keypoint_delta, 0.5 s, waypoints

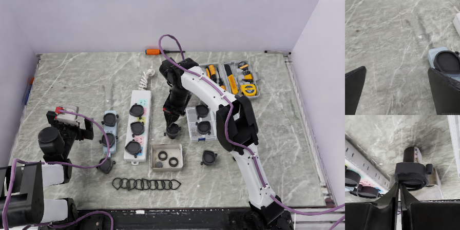R 2 901 501, -15 98 -10, 92 10 -38, 3. L -321 870 500, 12 17 98, 99 10 -14, 88. Camera 976, 1 86 51, 100 -1 0

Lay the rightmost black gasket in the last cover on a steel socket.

R498499498505501497497499500 L500500500500499500500499500
